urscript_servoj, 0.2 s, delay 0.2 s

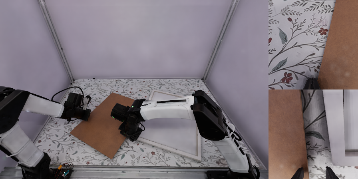R joints 68 130 104 -51 2 98, 184 51 30, 12 19 -98, -49 -84 -22, 30. L joints -14 93 34 6 -4 2, 352 324 14, 61 -9 -79, -24 -97 -7, 0. Camera -179 3 650, 77 2 -63, 2 -100 -2
servoj([1.1921, 2.2713, 1.8111, -0.8961, 0.0281, 1.7099]) # right
rq_move(168) # right
servoj([-0.2435, 1.6281, 0.5969, 0.1101, -0.0628, 0.0371]) # left
rq_move(255) # left

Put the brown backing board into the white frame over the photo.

servoj([1.1470, 2.1702, 1.5919, -0.6127, 0.0394, 1.6876]) # right
rq_move(170) # right
servoj([-0.2222, 1.6404, 0.6064, 0.0736, -0.0005, 0.0698]) # left
